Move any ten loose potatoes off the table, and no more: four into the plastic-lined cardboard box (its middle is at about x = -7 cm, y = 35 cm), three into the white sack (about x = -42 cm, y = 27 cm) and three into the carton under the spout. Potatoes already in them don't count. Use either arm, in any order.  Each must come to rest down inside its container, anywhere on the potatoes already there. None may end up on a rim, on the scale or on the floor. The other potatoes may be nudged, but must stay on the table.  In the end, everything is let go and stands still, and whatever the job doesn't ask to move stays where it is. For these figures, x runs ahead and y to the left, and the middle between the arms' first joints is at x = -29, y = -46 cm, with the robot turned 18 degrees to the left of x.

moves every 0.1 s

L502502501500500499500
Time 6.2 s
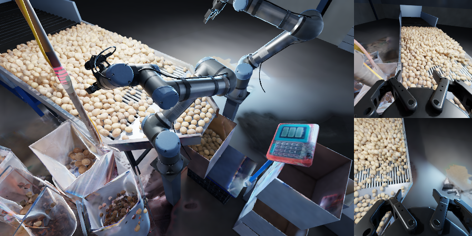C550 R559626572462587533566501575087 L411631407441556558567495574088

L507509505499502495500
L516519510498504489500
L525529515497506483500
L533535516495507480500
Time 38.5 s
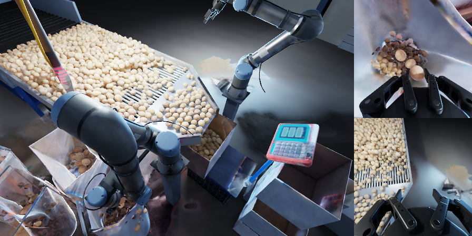C550 R559626572462587532566501575087 L422769315502598521536479591043

L521534512505483497490
L515524511504487498490
L510514508502493499490
L504506504
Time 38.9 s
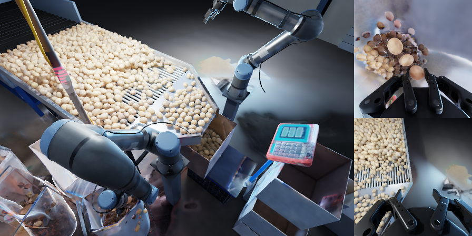C550 R559626572462587532566501575087 L427777318501597525522475594043

L502501502
hold
hold
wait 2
L500499500500500500514
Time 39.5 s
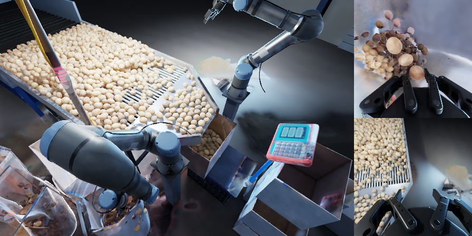C550 R559626572462587532566501575087 L428777318501597526522475594043

L500499500500500500511
L500498500500500500511
L500498500500500500507
L498484501
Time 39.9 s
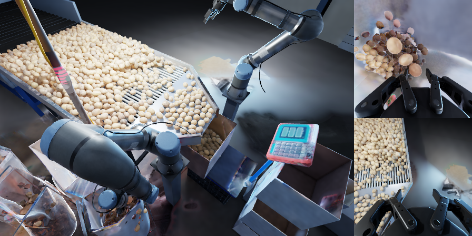C550 R559626572462587532566501575087 L428776318501597526522475594054

L495471502
L493452504
L492445505
L495440511499499500500
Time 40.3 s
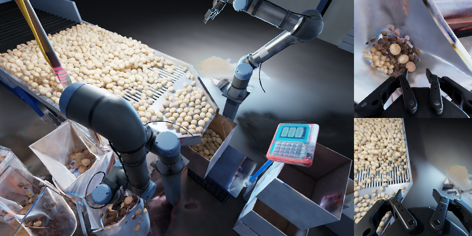C550 R559626572462587532566501575087 L426759320501597526522474594054

L497442517498498500500
L503446528497496499500
L506450534497496499500
L511456541496495499505
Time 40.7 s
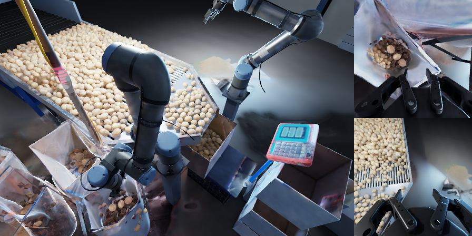C550 R559626572462587532566501575087 L427740330501597523518477596054

L513460544496495499505
L515464547495494499505
L516465548495494499500
L516466548495494499500
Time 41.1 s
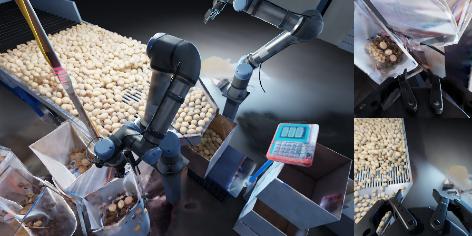C550 R559626572462587532566501575087 L433726348501599517510483598059

L516466549496494499500
L516465548496494499500
L515464548495494500500
L515464547495494500500
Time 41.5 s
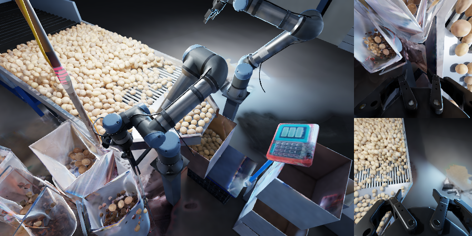C550 R559626572462587532566501575087 L439714366500599512502488599059

L515465548495494500500
L516465548495494499500
L516465548495494499500
L516465548495494500500
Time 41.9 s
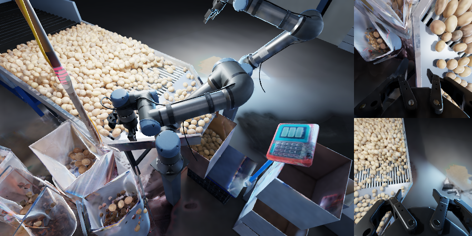C550 R559626572462587532566501575087 L445701383500600505494495600059

L516465548495494500500
L514468544496494500500
L512471539496495500500
L507484523498497500500
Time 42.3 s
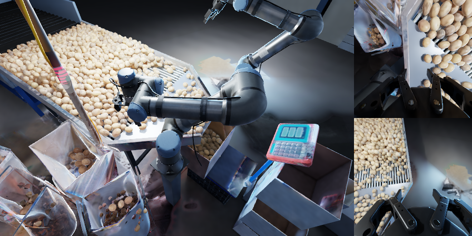C550 R559626572462587532566501575087 L451690398500600500488500599059

L503493510
hold
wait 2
L502501502500501500500
L508505507500506500500
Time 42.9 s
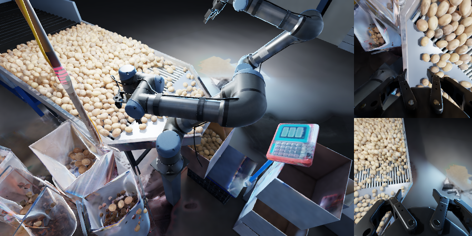C550 R559626572462587532566501575087 L452689400500600500488500599059

L517512515500513500500
L527519523500520500500
L536524527500525500500
L546527528500529500500
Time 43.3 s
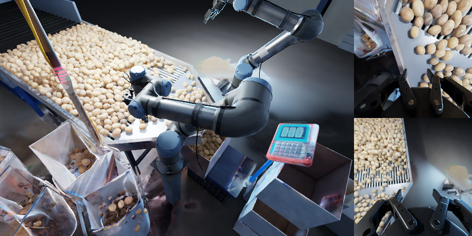C550 R559626572462587532566501575087 L462696408500600500514500599059

L555530526500532500500
L562531522500535499500
L566532515499536499500
L568531507499536500500
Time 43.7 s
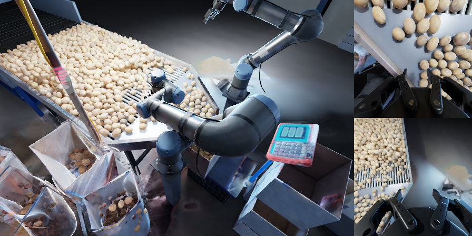C550 R559626572462587532566501575087 L485707415500600500555500584059

L566530499500534500500
L561528493500532500500
L554525488500528500500
L545520486500524500500
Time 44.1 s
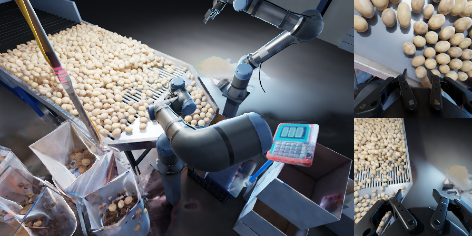C550 R559626572462587532566501575087 L506717412500600500583500556059

L533515487500518500500
L520509491500511500500
L509505495500505500500
L502501498
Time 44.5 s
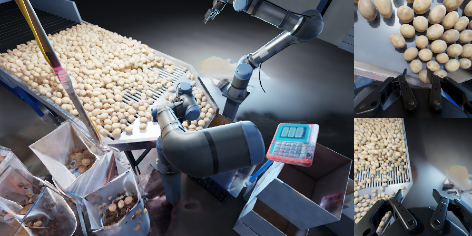C550 R559626572462587532566501575087 L513720409500600500590500544059

hold
hold
hold
L499506500
L498511501
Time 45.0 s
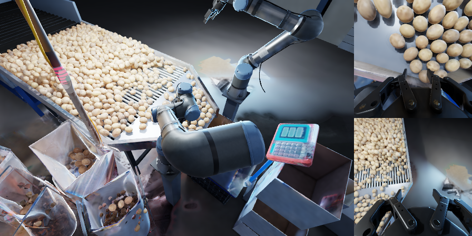C550 R559626572462587532566501575087 L513721409500600501590500544059

L497516500
L497515500
L499515500
L500515500
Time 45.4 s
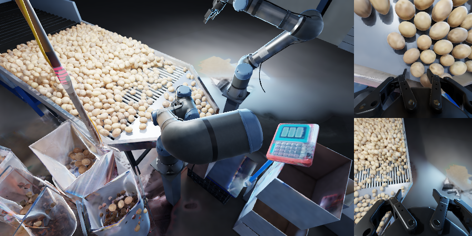C550 R559626572462587532566501575087 L512726409500600501590500544059

L500516499
L500516499
L500511500
L501507500
